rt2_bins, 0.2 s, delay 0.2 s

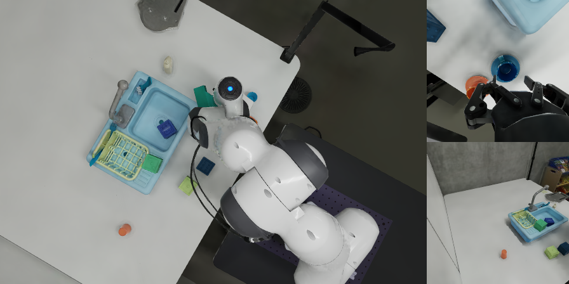R 440 -262 57, 1 -2 -100, 67 -74 2, 80. Camera 391 -66 1319, 1 -4 -100, -88 -48 1

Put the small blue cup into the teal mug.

0 116 115 127 128 129 112 24
